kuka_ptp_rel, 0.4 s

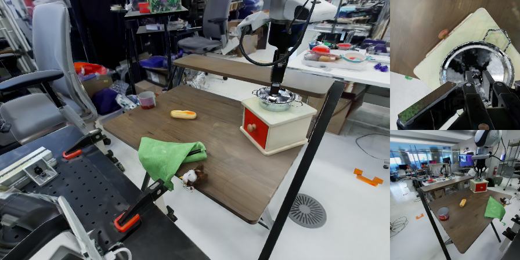R joints -7 56 -4 -67 5 122 52, 753 -121 165, -1 1 -100, 90 43 0, 17. Camera 256 -353 408, 53 61 -59, 73 -68 -6

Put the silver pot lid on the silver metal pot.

PTP_REL {A1 -0.21, A2 0.06, A3 0.37, A4 0.18, A5 -0.24, A6 -0.03, A7 0.10}
GRIP(0.2)
